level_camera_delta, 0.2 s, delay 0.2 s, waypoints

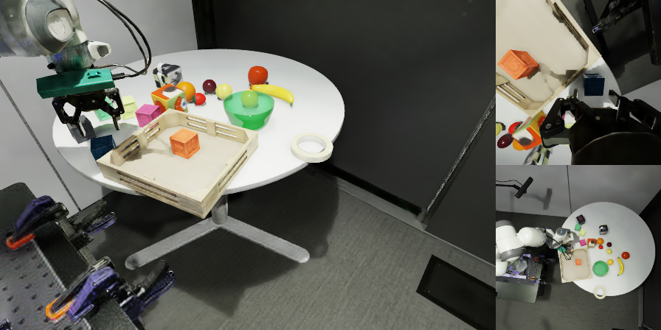R -377 397 597, -1 100 0, -93 -1 -36, 77. Camera 483, -1 65 76, 100 1 0

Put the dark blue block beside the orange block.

R491504493501495499501
